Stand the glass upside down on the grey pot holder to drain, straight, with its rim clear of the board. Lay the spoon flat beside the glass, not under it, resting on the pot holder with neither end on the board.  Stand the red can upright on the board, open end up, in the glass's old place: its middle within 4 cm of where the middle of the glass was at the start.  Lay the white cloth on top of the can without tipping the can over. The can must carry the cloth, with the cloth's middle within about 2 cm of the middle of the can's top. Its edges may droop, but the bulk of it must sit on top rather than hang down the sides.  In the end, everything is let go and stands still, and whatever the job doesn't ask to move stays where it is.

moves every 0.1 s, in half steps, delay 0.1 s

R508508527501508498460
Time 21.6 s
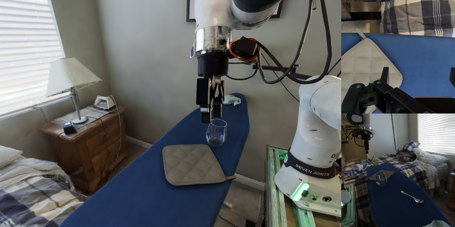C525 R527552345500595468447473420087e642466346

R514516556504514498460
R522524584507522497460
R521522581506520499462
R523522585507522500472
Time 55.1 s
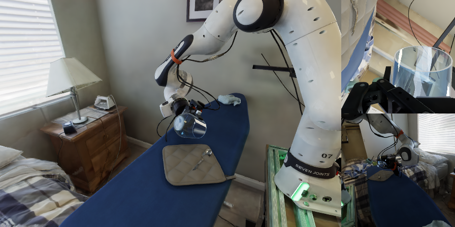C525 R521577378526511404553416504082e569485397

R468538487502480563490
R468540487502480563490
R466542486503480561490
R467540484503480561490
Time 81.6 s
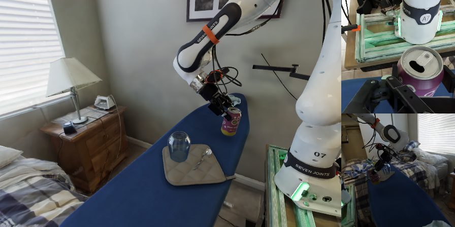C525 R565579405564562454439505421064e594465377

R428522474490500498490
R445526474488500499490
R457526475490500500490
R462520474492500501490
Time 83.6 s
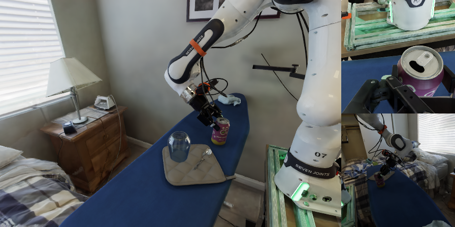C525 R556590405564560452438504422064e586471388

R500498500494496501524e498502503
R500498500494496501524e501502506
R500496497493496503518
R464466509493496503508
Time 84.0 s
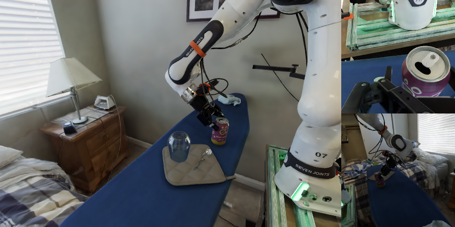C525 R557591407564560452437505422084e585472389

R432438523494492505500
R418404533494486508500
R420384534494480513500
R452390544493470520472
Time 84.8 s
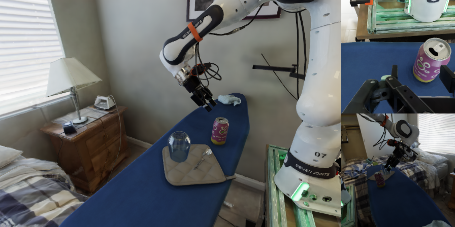C525 R550575425562569462448499415062e587470388

R529480532495474518500
R530488531495474518500
R529490535496472519500
R534490549498468523500
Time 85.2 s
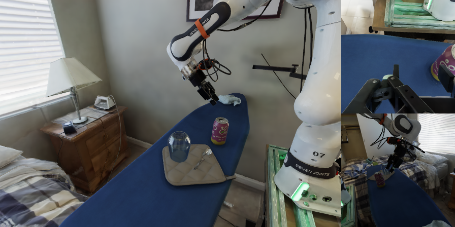C525 R556574436559574468457495410060e591468386

R527486531499474519500
R527484534499474519500
R528484537498472520500
R532488549498468523500
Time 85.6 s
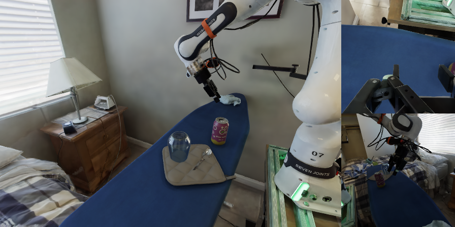C525 R562575446555579474466493406060e595467385

R524488532497474518500
R525488534499474519500
R524488539499472519500
R526488550499468522500
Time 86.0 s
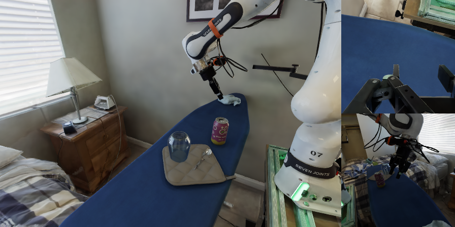C525 R568576456550584480475491403060e598466384

R519486533498472516500
R521488537499472519500
R519488543499470519500
R524490553499468522500
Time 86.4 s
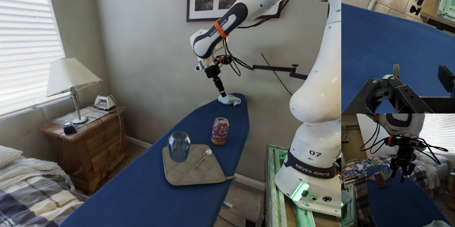C525 R574576466544588485486491401060e600465384

R516488536500474517500
R517488539500474517500
R516490543501472520500
R518490554499468522500
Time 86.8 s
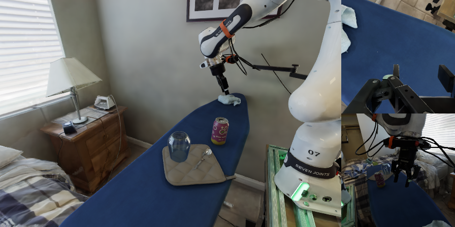C525 R580576476538592490496491400060e602465384

R508490537499474519500
R508492540499474519500
R503494548499472522500
R503496558497470525500
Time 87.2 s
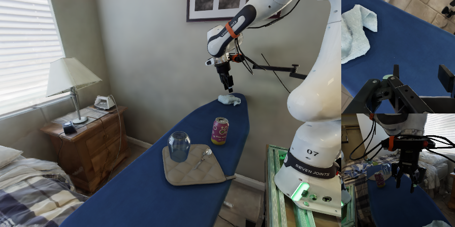C525 R587576486532594496507494400060e605465385

R493496544497476522500
R493498551496476524500
R492498560497474525500
R495498573498472528500
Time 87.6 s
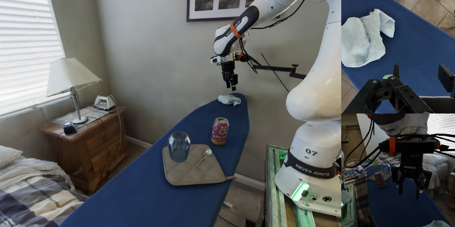C525 R594576494525597500517495402060e606466388

R489496558497476522500
R490498564498476523500
R486498566497474525500
R484498567499472526500
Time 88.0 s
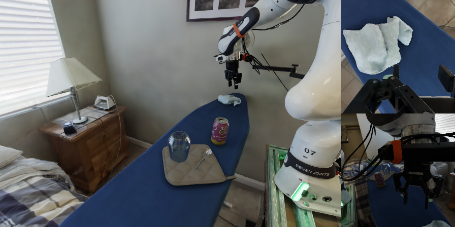C525 R600577504517598502526498403060e608468392

R483498562498474523500
R479502554499476522500
R471506545499478522500
R464508538499480522500
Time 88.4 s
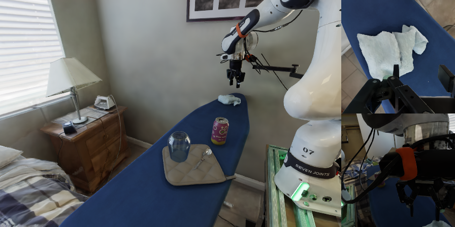C525 R605578512510599504534500406060e610471398

R461506531499480519500e490516525
R457502526500482517500e489514522
R455500522500484514500
R451498522500484514500
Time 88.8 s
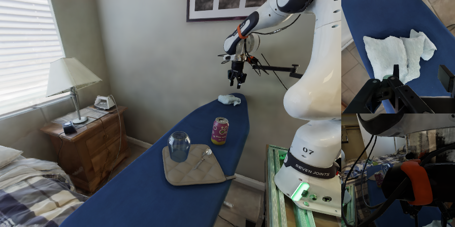C525 R607581516505600504538502408060e611473401

R451498522500484514500
R452498520500484514500
R452496515500486514500
R450492512501488513500
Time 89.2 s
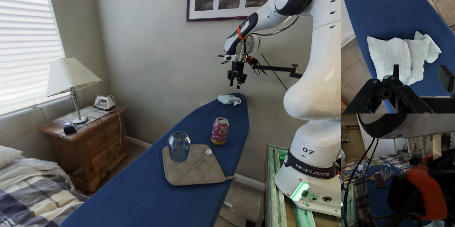C525 R608582519502600504541503409060e611474403

R450490509499490512500
R449488506500490510500
R449488503500490510500
R450490502500490510500
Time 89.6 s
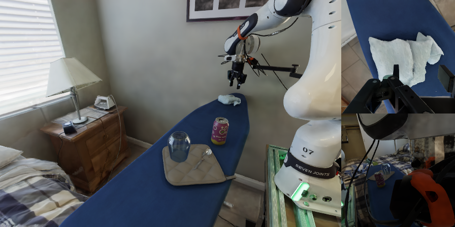C525 R608582520501600504542503409060e611474404

R453490501499492509500
R464492499498494506500
R480496498
R493500495
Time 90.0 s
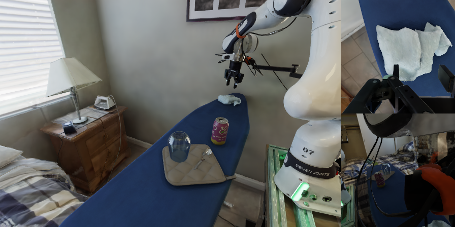C525 R602581521497600505545506411060e610474404

R503502495
R505502496
R506500499
R506500499
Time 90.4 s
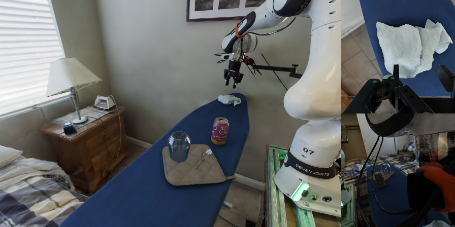C525 R601581520496600504546505411060e610475404

R506500499
R506500499
hold
hold
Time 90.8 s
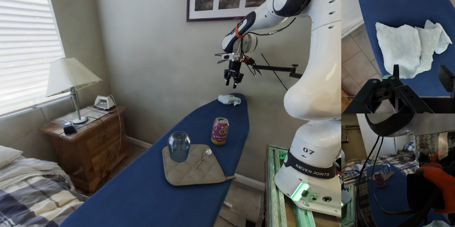C525 R601581520497600504546505411060e610475404

hold
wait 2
R498530503501494498500
R495560507501488498500
R494576508501486498500
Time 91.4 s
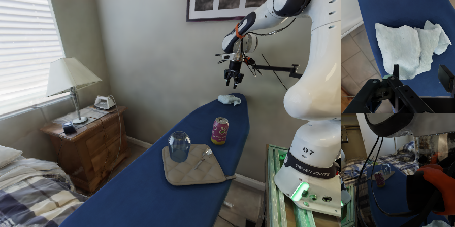C525 R602582520497600503547504412060e610475405

R494590513503488500500
R494588513504490501500
R493576510506492499500
R493552507506496499500
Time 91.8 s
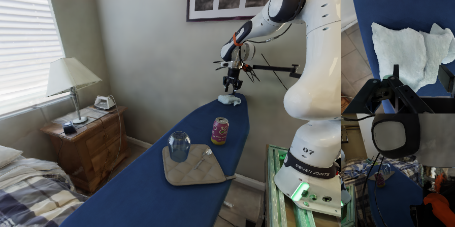C525 R602594521497600502552503414060e610479410

R492540504
R492530504
R492528504
R493528503
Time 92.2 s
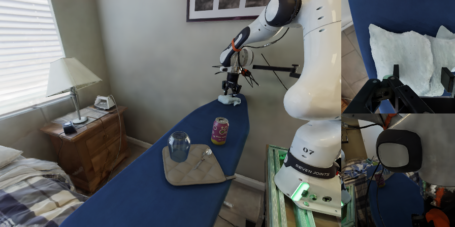C525 R601601522497600502552503415060e610482413

R493526503
R493524503
R492524501
R492522501
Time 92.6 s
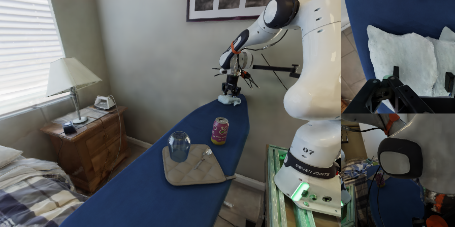C525 R601604522497600502552503415060e610483414

R492520501
R492514501504498501460
R493508500504498501460
R494504501504498501460
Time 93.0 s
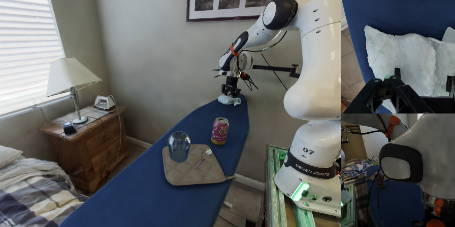C525 R601606522497600502552503415052e610484415

R494504501504498501460
R494504501504498501463
R494506498503498500469
R494506498503500500469
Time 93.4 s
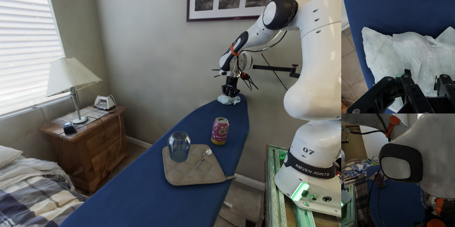C525 R601606522497600503553504415031e610484415

R494506498503500500469
R494506498
R494506498
R494506498
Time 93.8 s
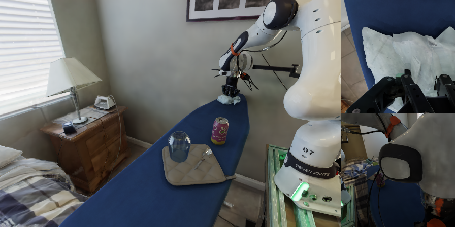C525 R601606522497600503553504415031e610484415

R494506498
R494506498
R494506498
R494506498
R494506498
R494506498
R494506498
R494506498
R494506498
R495464497
R497422493
R498378489
R503344482
R498338454
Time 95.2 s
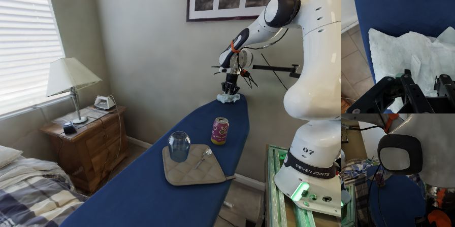C525 R600599523496600505553506416031e610481412

R488350430
R478390409
R471426392
R470450383
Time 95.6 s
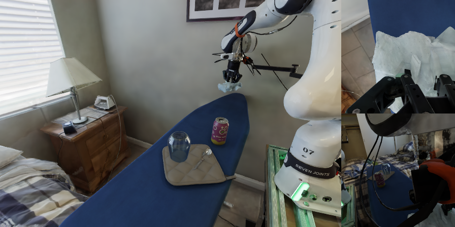C525 R598579518496600506554507416031e610473401

R477468403497504498490
R477472403497504498490
R476472402500506497490
R472470394500506497490
